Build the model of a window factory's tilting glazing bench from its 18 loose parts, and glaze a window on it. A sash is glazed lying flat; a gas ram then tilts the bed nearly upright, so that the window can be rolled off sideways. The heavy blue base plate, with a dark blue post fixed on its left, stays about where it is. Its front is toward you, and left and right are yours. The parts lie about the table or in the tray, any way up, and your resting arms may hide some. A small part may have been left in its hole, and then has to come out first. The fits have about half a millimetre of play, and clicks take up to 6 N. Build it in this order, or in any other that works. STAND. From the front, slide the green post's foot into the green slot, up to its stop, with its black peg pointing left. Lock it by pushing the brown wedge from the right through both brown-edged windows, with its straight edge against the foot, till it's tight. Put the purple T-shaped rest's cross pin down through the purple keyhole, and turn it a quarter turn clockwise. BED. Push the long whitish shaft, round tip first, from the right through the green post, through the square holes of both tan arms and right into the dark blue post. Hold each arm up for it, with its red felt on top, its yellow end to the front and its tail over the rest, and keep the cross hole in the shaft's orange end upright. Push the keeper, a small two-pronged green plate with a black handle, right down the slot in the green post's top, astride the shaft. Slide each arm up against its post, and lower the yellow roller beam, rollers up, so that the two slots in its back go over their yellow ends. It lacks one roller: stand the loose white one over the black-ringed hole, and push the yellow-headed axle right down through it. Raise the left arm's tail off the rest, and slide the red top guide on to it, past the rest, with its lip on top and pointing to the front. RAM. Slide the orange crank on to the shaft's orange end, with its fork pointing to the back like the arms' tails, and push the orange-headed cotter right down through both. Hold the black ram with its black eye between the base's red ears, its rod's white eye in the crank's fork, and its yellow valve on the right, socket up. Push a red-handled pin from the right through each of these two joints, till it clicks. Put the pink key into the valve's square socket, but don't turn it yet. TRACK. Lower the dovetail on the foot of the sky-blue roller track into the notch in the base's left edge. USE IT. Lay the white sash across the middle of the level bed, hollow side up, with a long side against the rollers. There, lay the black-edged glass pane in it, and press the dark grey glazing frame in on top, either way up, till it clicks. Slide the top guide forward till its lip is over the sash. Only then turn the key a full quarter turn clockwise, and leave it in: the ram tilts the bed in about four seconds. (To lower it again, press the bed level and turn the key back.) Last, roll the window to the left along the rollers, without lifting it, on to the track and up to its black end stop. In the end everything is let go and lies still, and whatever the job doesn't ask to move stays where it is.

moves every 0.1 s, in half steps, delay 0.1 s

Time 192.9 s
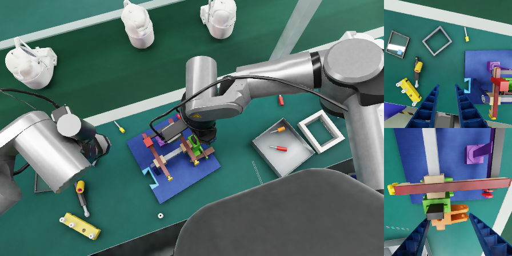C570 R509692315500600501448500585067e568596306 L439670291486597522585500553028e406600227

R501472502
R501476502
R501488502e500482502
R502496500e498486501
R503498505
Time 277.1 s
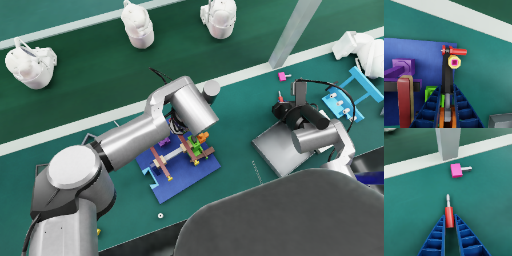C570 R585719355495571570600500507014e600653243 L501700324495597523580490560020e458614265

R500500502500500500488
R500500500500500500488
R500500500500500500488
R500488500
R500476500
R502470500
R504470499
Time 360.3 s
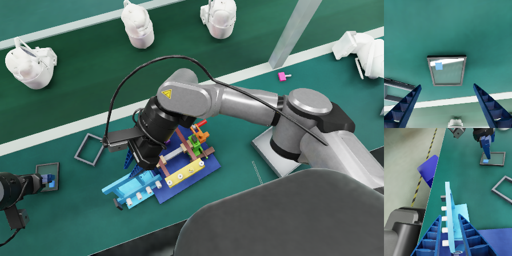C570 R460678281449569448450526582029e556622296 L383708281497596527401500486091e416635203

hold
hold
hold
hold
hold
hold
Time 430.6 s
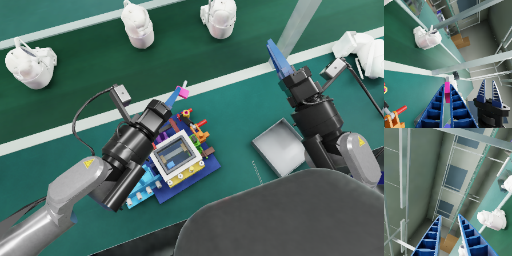C570 R546625347450475583521589540028e606649227 L495648328548519585539408499008e414626221

hold
R501502502e496502501
R504506511497502503500e494504507
R509510525494504507500e496504516
R512516538490508510500e496506526
R513524548487510511500e496506534
R512532556483510512500e495506540
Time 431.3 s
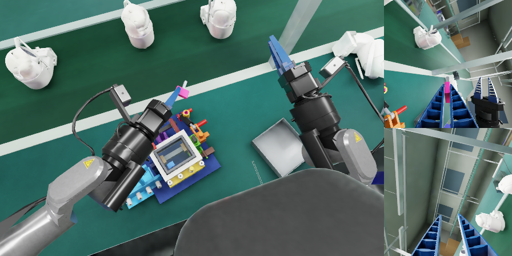C570 R549628352455477587518593533028e606650231 L495648328548519585539408499008e414626221

R512542564478510513500e497504549
R509554568475512513500e494504554
R504568571469512511500e489504557
R496578569463510508500e489500563
R491588564459508507500e489496567
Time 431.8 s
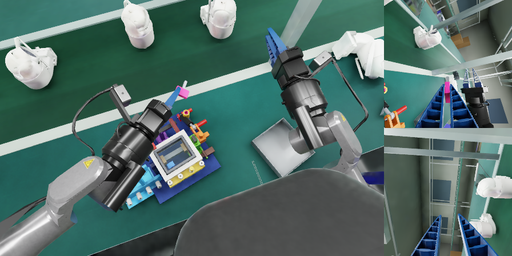C570 R552643369467496594510599508028e604651243 L495648328548519585539408499008e414626221

R485596556458506505500e486494569
R479602546454504502500e486490571
R472604534451500499500e485486573
R466600521449496497500e483482574
R463596508448494494500e481478572
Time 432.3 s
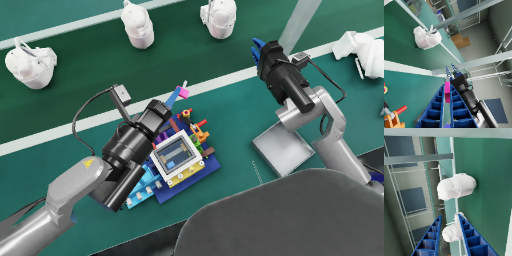C570 R548671380471535589507593465028e601648259 L495648328548519585539408499008e414626221

R461586493448490494500e481474572
R458572478450486495500e480470567
R459558466450484495500e481468563
R461544456452482495500e480464561
R464526451456480496500e483462558
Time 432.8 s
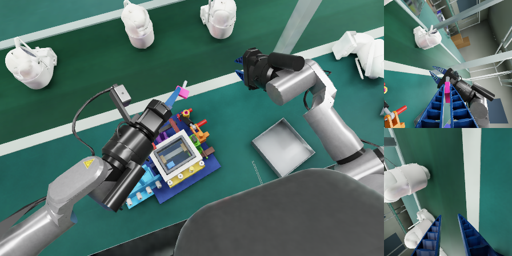C570 R539693373466574558517566427028e596642275 L495648328548519585539408499008e414626221

R467512445458478496500e482462553
R470498444460478497500e482462549
R474484445463478500500e484462543
R477474448469478503500e487464538
R482468453472480504500e489466530
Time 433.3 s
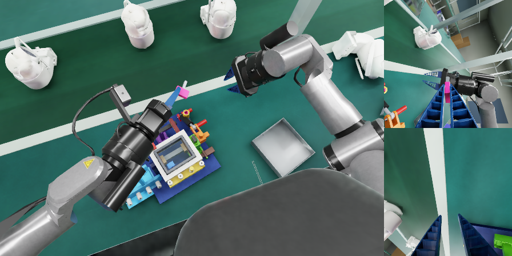C570 R531695357459589519535535413028e592633287 L495648328548519585539408499008e414626221

R485466458477482503500e490470526
R487466466481484504500e491474522
R490470473485488503500e494478517
R494476482491492502500e497484512
R496486491495494503500e499490506
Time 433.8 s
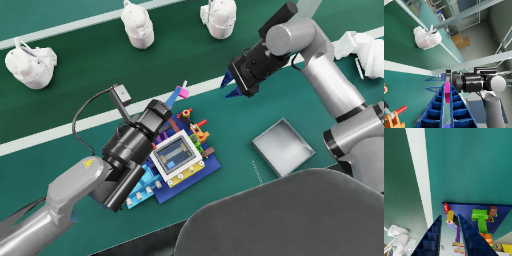C570 R528687347455589497546520413028e590626293 L495648328548519585539408499008e414626221

R501494496e499496504
hold
hold
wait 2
L497504505498498500492e501500502
L486512524493492496492e506502512
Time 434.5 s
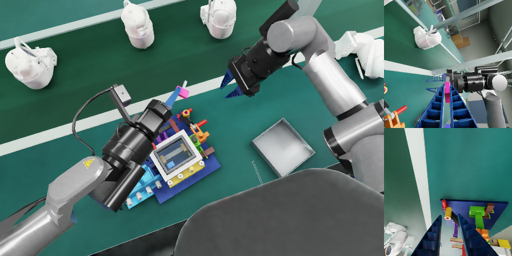C570 R528686346454589494547519414028e590625294 L495648328548519585539408499008e414626222

L473522545484484490492e513502525
L463532561476474486492e518502537
L457540572471468483492e526502549
L456550574466464480492e532500557
L457560572460462478492e537496564
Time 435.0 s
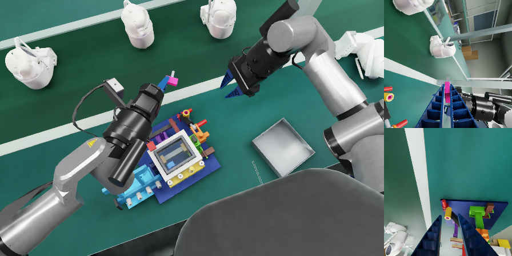C570 R528686346454589494547519414028e590625294 L485656342533533589525407525008e418626230

L466566560454462479492e542492567
L477568544450460478492e548488569
L491564529450462478492e552484567
L506558512450464478492e553480564
L518552492449468480492e554476560
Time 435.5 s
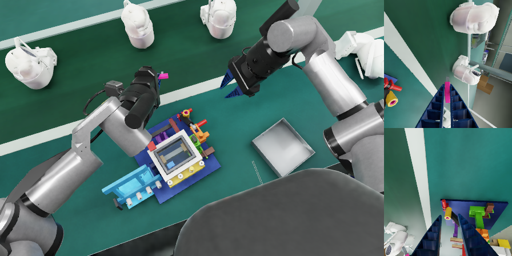C570 R528686346454589494547519414028e590625294 L478675353512566574491426567008e429624246

L532542477453474483492e553474553
L538532470456478486492e551476545
L539524466460482489492e549478538
L537514465467484490492e542480530
L531504474475488492492e530484521
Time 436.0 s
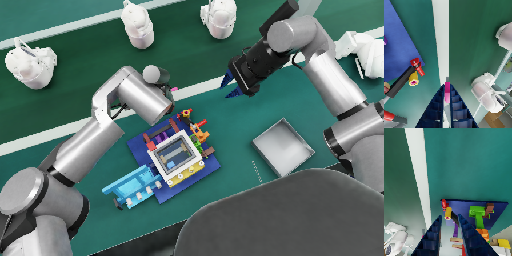C570 R528686346454589494547519414028e590625294 L486684345510589544466461586008e441618258

L518502484484496496492e520490513
L507500496e507496506
L502500499
L504500499
hold
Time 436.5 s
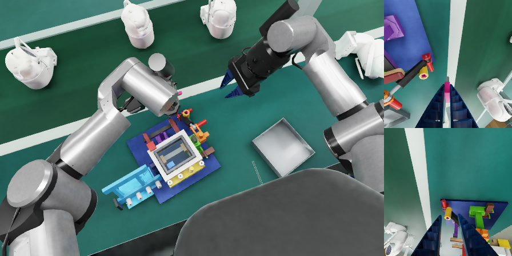C570 R528686346454589494547519414028e590625294 L489685342510593536462470588008e446616261

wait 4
L503506497496498499492e505500503
L511520486485494494492e524496512
L523532472470488489492e545492519
L530532466464486488492e558488524
L534522467468488486492e555486519
L523510479479492491492e536490512
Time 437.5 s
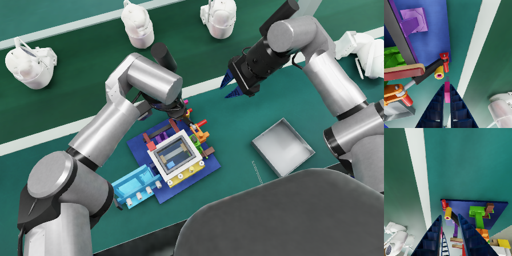C570 R528686346454589494547519414028e590625294 L494691336516597517454492588008e453615264

L508504492492496498492e515496506
hold
hold
hold
hold
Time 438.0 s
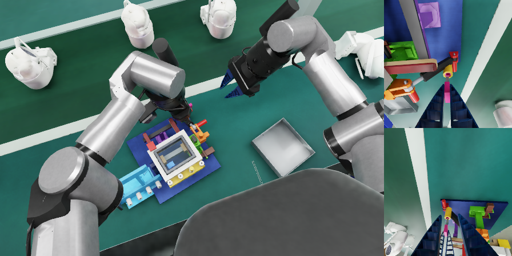C570 R528686346454589494547519414028e590625294 L497692334518598511452499587009e458614265

L498502501
L498506501500498498492
L498508501
L498508500
L498508500
L500506500
L500508498
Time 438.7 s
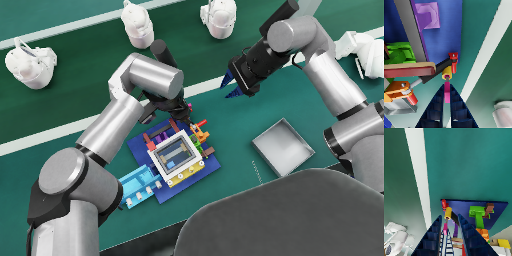C570 R528686346454589494547519414028e590625294 L496693334519598512451499587009e457614265

L502508500
L500508498
L500504498
Le498492501
Le497492503
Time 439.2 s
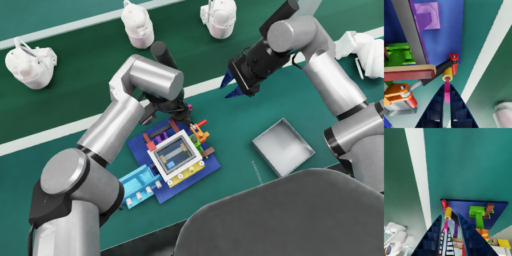C570 R528686346454589494547519414028e590625294 L496695334519597512451499587009e458615265

hold
hold
hold
hold
hold
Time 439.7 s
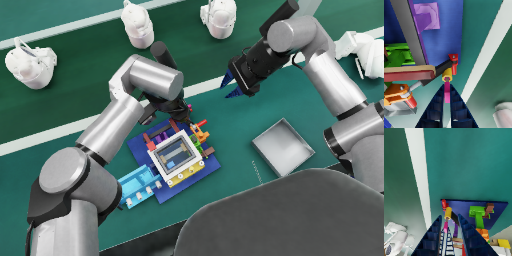C570 R528686346454589494547519414028e590625294 L496695334519598512451499587009e457614265

L500502502
L500506502
L500508500
L500508500
L500510500
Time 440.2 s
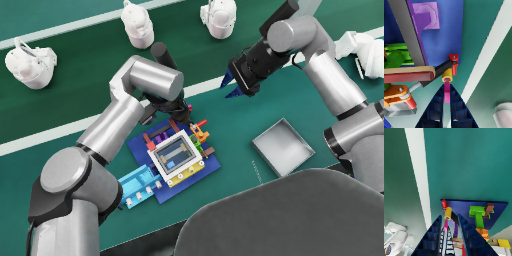C570 R528686346454589494547519414028e590625294 L496695334519598512451499587009e458614265

L500510500
L498508500
L498508500
L498510500
L500508500
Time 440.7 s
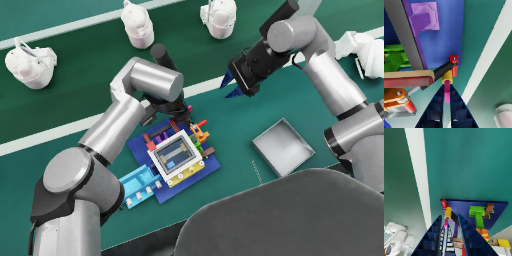C570 R528686346454589494547519414028e590625294 L496697334519597512451499587009e459615265

L500504500
L498504500
L498504500
L498504500
L498504500
L498504500
L498504500
L498504500
L498504500
L498504500
L498504500
L498504500
L500502500500500500514
L500500500500500500507
L500500500500500500505
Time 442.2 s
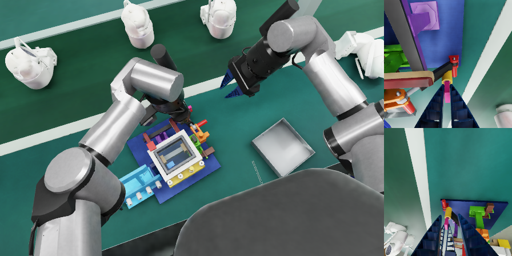C570 R528686346454589494547519414028e590625294 L496697334519597512451499587013e459615265

hold
L497488497
L495476497
L493472496
L497470497
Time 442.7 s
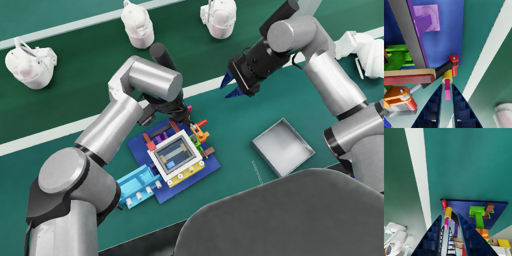C570 R528686346454589494547519414028e590625294 L496695334519598512451499587016e457614265

L498482500
L500492502
hold
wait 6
L486496497e484498496
L446484492e450496486
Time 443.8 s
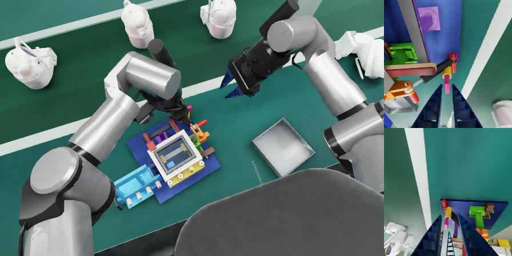C570 R528686346454589494547519414028e590625294 L495691334519597512451499587016e453612264

L398472480500498498500e406492470
L368464465e380486452
L364462448e380480441
L385468445500500502500e401478440
L426480458e438484459
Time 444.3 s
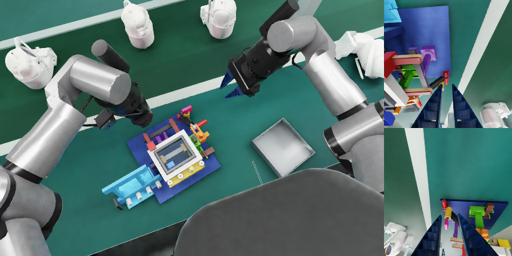C570 R528686346454589494547519414028e590625294 L469683326520597512450499587016e432609256

L470492481e475494482
L496500493
hold
hold
hold
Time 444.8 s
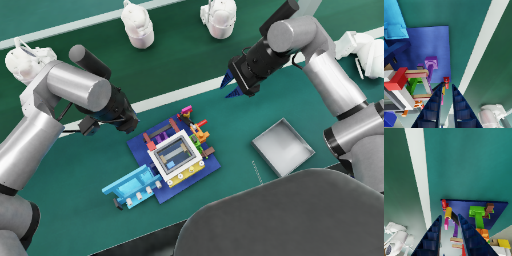C570 R528686346454589494547519414028e589625294 L462681322519597512451499587016e425608251

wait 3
R487502495499500498500e488498506
R455508481494498490500e462492514
R417512467490496481500e426484526
R393510457490496471500e398472532
R393502457496496462500e385458529
R407492466506496458500e382450522
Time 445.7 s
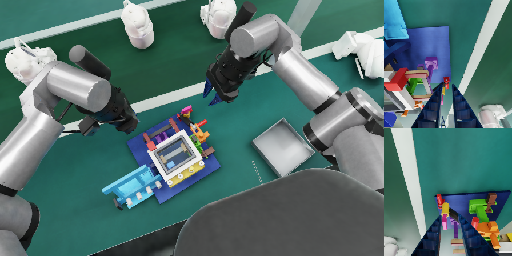C570 R512689339469594488549504413028e575622298 L462682322519597512451499587016e425608251

R428484483515498460500e393448510
R449480497520498468500e415456503
R473482502515498479500e447470500
R489490504506500491500e476486498
hold
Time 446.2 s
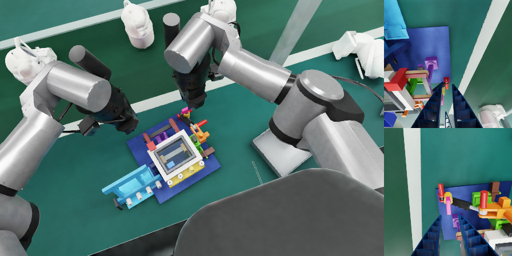C570 R499686336495600497549500413028e555612300 L462682322519597512451499587016e425608251

hold
hold
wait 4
R500510500
R502518499
R502520499
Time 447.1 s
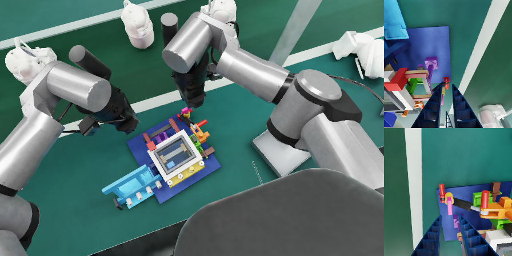C570 R498687336496600498549500413028e554612300 L462682322519597512451499587016e425608251

R502520499
R500520498500502502500
R502520499
R502516499
R502514500
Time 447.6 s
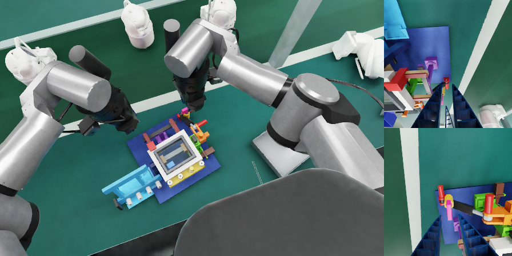C570 R499691336495600498548500412028e554614299 L462682322519597512451499587016e425608251

R500516500
R500516500
R500514498
R500512498
R502508499
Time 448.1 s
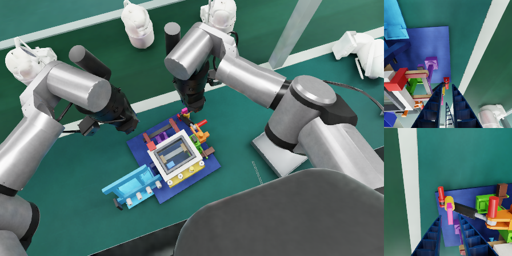C570 R499693336495600498548500412028e553615299 L462682322519597512451499587016e425608251

R502508499
R500508500
R500510500
R500510500
R500508500
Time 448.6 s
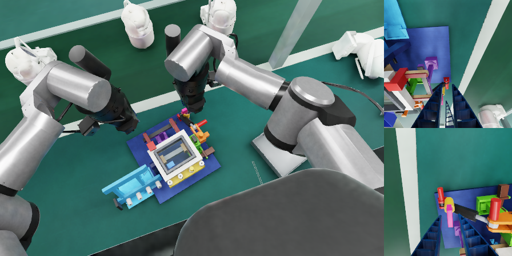C570 R498695336495600498548500412028e553615298 L462682322519597512451499587016e425608251

R502510499
R500510498
R500508498
R500508500
R502510500
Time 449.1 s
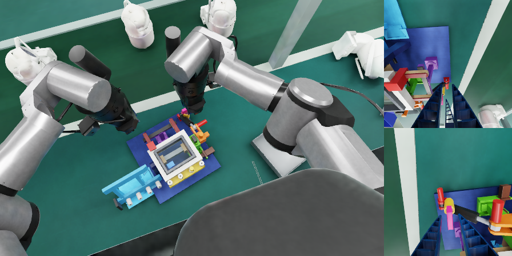C570 R498696336495600498548500412028e552616298 L462682322519597512451499587016e425608251

R500510500
R500508498
R500504498
hold
R502504500502500500472
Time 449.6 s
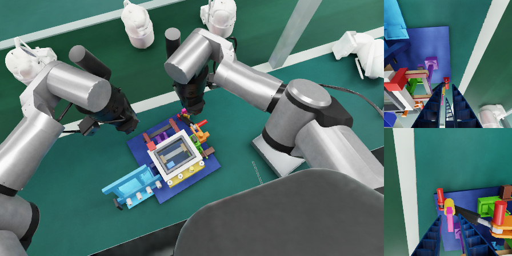C570 R498697336495600498548500413028e552616298 L462682322519597512451499587016e425608251

R502504500502500500472
R502502500500500500485
R502502500500500500492
R502500500500500500492
R502500500500500500492
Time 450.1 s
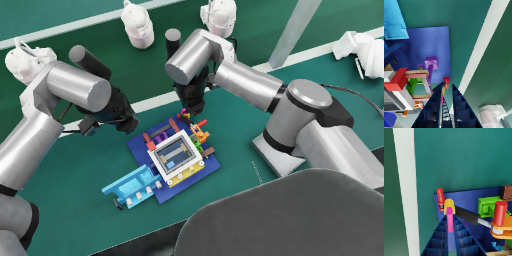C570 R498698336495600498549501413008e552617298 L462682322519597512451499587016e425608251

hold
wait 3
R502500500498520500492
R502500500498540500492
R502500500499546498492
R502500500499546498492
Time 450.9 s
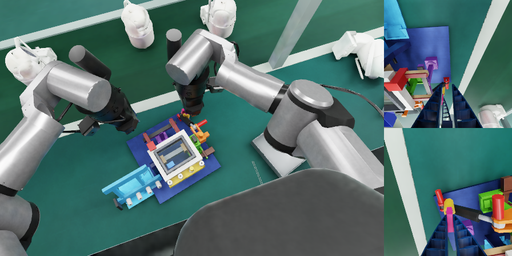C570 R498698336494600498531500405008e553617298 L462682322519597512451499587016e425608251

R502500500499546498492
R502500500496546499492
R502500500496546499492
R502500499499546498492
R502500499499546498492
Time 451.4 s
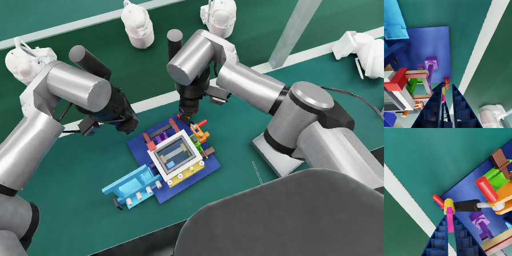C570 R498698336494600498487497401008e554618297 L462682322519597512451499587016e425608251

R502500499496546499492
R502500499496546499492
R500500498497544497492
R500500498497544497492
R500500498497546497492
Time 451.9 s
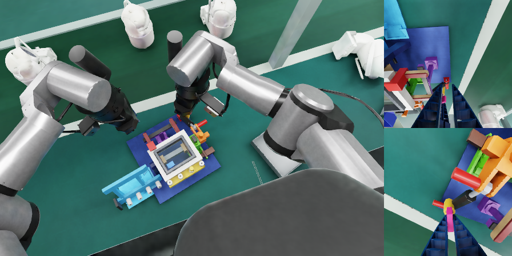C570 R498698336494600498447495416008e554620297 L462682322519597512451499587016e425608251

R501502496496546499492
R501502496496546499492
R501502496496546499492
R501502496497546497492
R501502494497544497492
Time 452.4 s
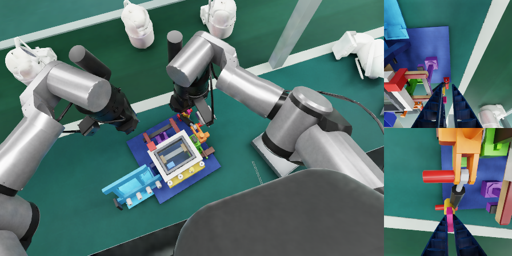C570 R498698336494600498416494447008e554621296 L462682322519597512451499587016e425608251

R501502494496546499492
R501502494498526500492
R501502494
R501502494
R501502494
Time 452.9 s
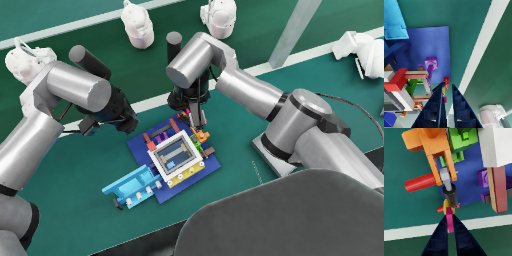C570 R498698336494600499405494468008e554622295 L462682322519597512451499587016e425608251

R501502494
R501502494
R501502494
R501500494
R501500494
R501502494
R501502496
R501500496
R501500496
R500500498500500500514
R500500500500500500507
hold
R493496504
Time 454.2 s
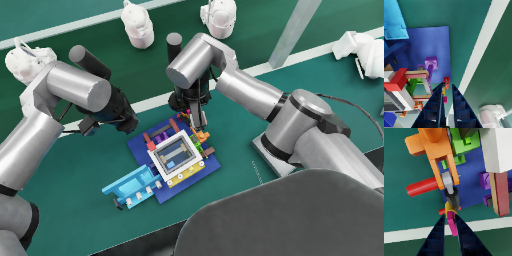C570 R499698336495600498405495469016e554622295 L462682322519597512451499587016e425608251

R493482504
R493470504
R496464507
R494472507
R494472507
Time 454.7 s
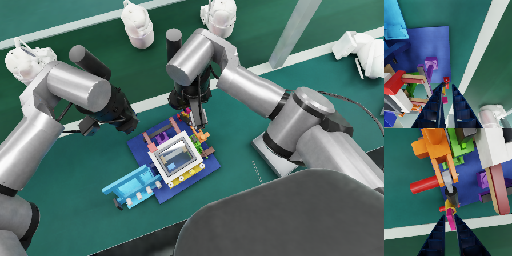C570 R499694336495600498405495469015e555621296 L462682322519597512451499587016e425608251

R495470505
R495470505501500502491
R495472505501500502491e509478512
R495474505501500502489e509476514
R498474510504500501495
